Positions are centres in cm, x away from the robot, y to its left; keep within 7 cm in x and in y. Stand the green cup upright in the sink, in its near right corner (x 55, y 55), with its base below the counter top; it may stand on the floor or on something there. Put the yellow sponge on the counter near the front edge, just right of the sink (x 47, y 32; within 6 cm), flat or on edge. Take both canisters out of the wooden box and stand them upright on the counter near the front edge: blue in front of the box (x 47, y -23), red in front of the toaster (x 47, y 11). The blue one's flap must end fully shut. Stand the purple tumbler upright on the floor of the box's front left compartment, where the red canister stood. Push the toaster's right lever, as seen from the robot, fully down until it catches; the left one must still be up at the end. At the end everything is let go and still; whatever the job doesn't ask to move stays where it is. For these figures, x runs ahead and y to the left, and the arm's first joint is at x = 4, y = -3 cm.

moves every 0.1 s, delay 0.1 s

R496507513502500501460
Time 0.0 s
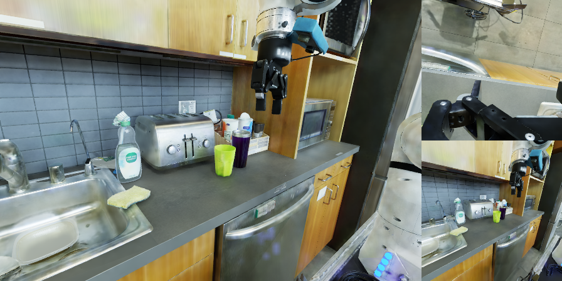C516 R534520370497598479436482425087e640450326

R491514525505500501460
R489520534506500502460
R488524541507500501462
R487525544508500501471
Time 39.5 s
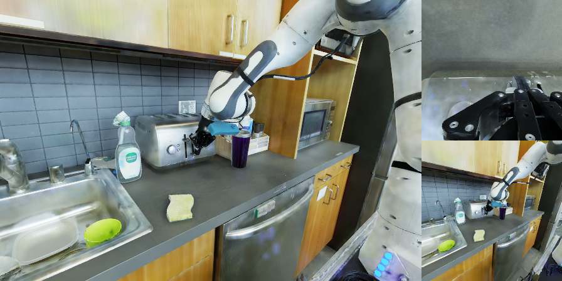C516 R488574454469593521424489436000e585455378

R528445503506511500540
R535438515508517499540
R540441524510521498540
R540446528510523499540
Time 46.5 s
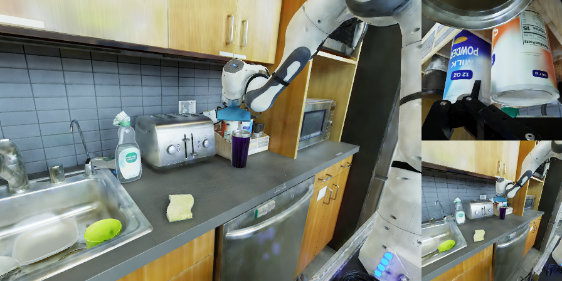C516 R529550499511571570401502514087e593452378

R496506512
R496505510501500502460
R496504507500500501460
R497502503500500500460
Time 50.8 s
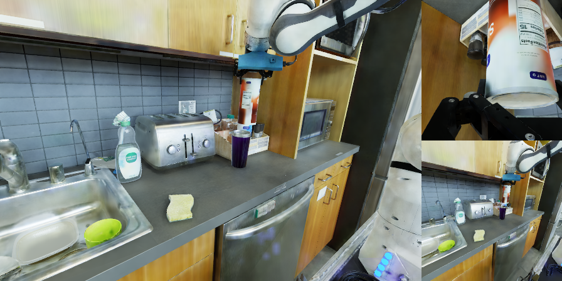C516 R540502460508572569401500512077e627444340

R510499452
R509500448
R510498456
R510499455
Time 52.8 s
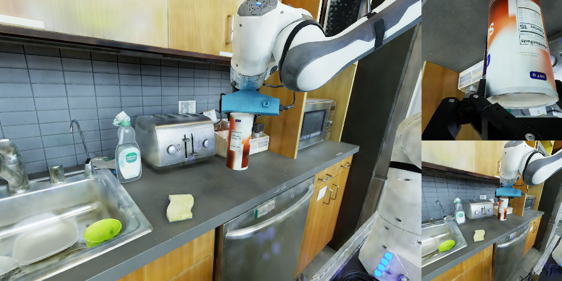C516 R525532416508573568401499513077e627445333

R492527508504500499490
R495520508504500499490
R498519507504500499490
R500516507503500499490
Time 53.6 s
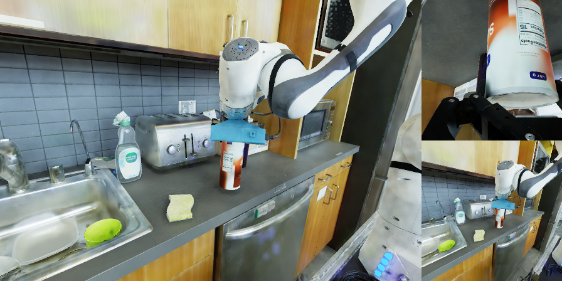C516 R520550416509573568401500514077e614443341

R506501507504499499490
R507501506504499499490
R507501506504499499490
R507501506504500500490
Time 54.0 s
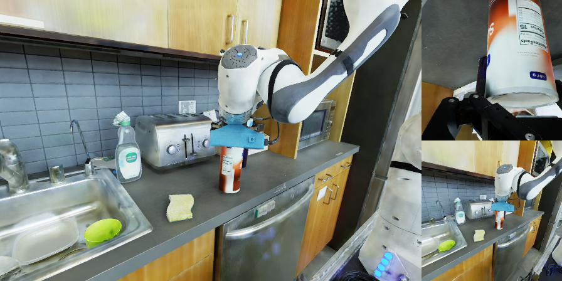C516 R520553417509573568401500514077e612443342

R507501506503500500490
R508501506
R508501506
R508501505
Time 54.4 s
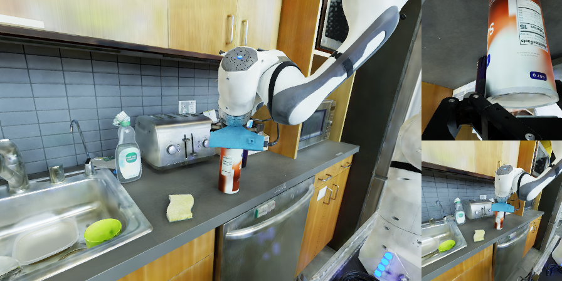C516 R520553417509572568401499514077e612443343

R508501505
R508501505502500499514
R508501505502500499510
R508501503501500499510
R506500501501500499505
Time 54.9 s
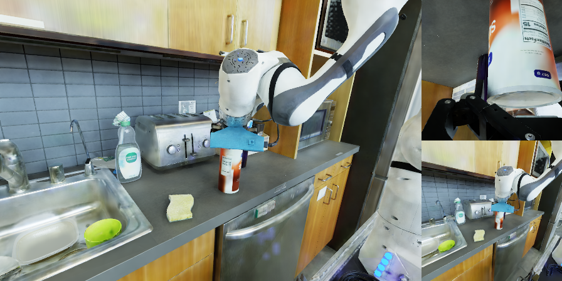C516 R521554418509571569401499514084e612443342

R504498499
R503497498
R503497498
R502497499
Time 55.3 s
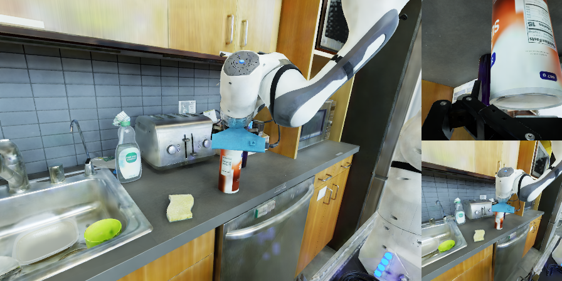C516 R522554418509571570401499513087e612443342

R501498499
hold
hold
hold
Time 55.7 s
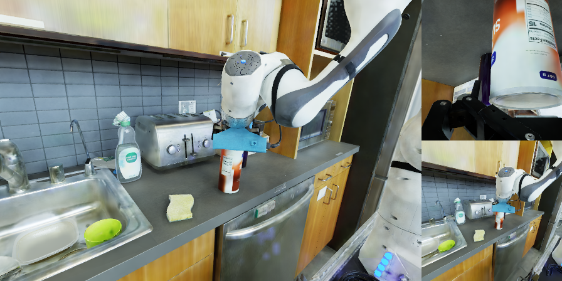C516 R522554418509571570401500513087e612443341

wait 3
R498483497
R496468495
R495455505499499499500
R495449516498497499500
R499465532497496498460
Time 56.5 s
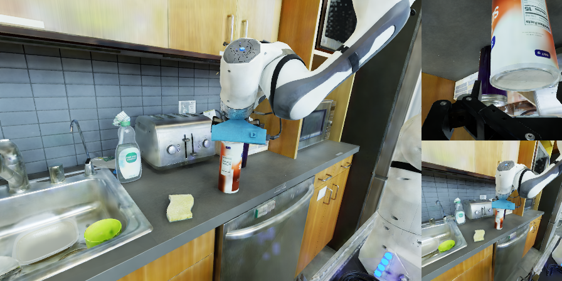C516 R521546418509570571401499514087e615444339

R503484542495496497460
R504501548494496497460
R501510551494496497460
R498513553495495498469
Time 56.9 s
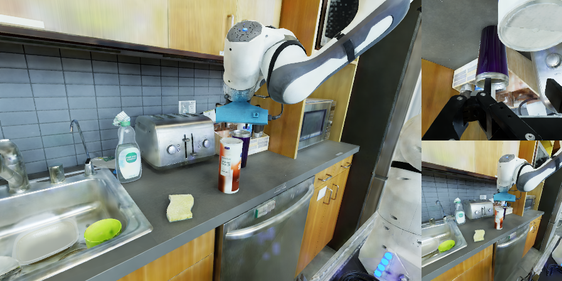C516 R524538429510571570401501513061e618444338

R496514555495494498478
R495514556495494498487
R495513555495494497500
R494512552496494498500
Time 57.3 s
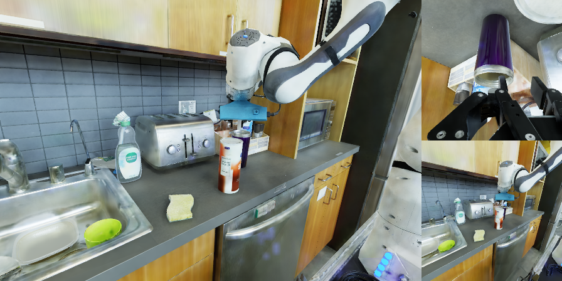C516 R526540442509573567401503510034e614443344

R493511542497495498500
R493510537497495498500
R493509532497495499500
R493508530498495499500
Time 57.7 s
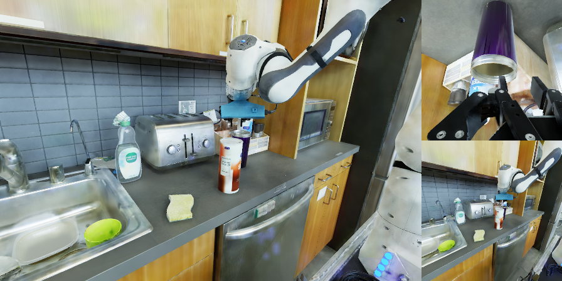C516 R527542453509575565400505508034e611443350

R494507528498496499500
R494507525499496499500
R494507522499496499500
R494508521499496499500
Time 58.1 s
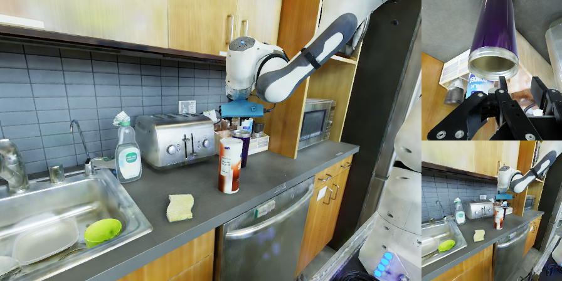C516 R527542458509576565400506507034e609443353

R495508521498496499500
R495507521498496500500
R495507519499496500500
R495507516499496500500
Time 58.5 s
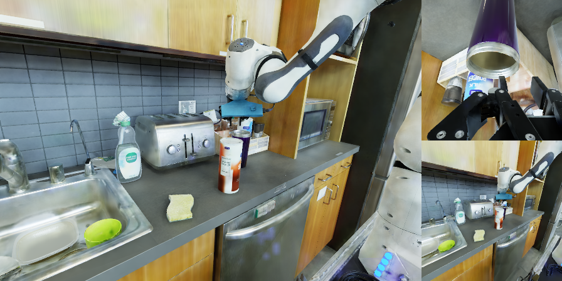C516 R527542461509576564400507506034e608444355

R495507513499497500500
R495506512499497500500
R495505511499497500500
R495505511499497500500
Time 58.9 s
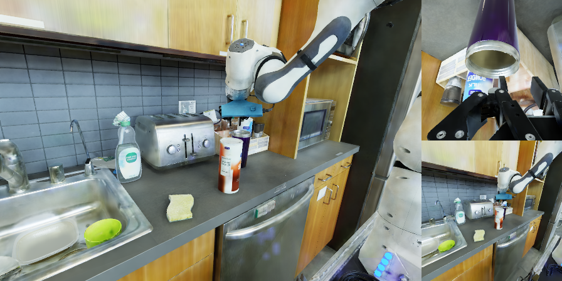C516 R527543462508576564400506505034e607444355

R496505510
R497504507
R498503504
hold
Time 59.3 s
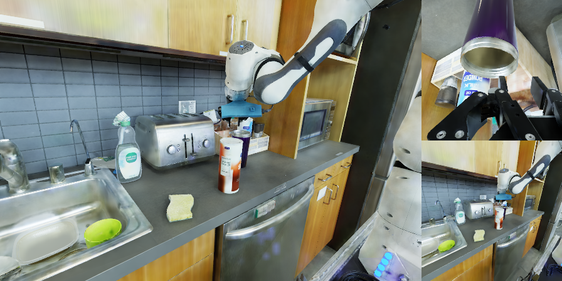C516 R526544464507577564400506503034e606444358

hold
R500498498
R501498498
R501498498
R501498498
R501498498
R501498498
R501498498
R501499498
R501499498
